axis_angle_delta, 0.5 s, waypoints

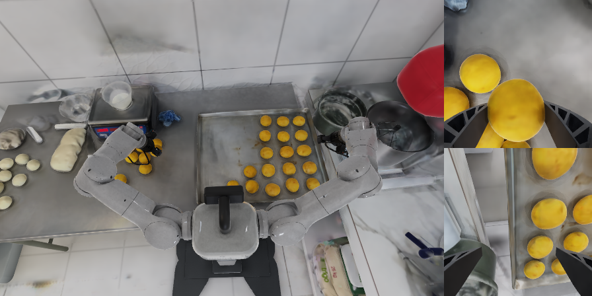R 451 -544 134, 34 14 -93, -1 99 15, 89. L 461 369 77, 22 -17 -96, -61 -79 0, 66. Camera -164 -6 1200, 49 1 -87, -3 -100 -2

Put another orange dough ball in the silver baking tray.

right position: 0.0 0.0 0.0; gripper: 8.9
left position: 9.1 -14.4 3.5; rotation: 0.48 -0.84 -0.26 9.4; gripper: 6.4
